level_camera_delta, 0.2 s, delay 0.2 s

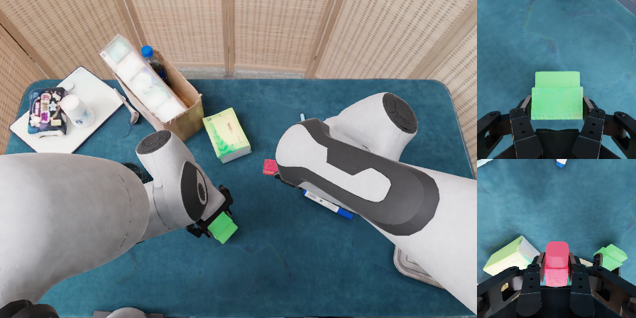R 103 682 245, -40 91 7, -16 1 -99, 27. L -51 799 133, 31 90 -29, -68 0 -73, 57. Camera 847, 0 93 36, 100 0 0

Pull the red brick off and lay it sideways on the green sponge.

R500500500500500500473 L503517506502501502460
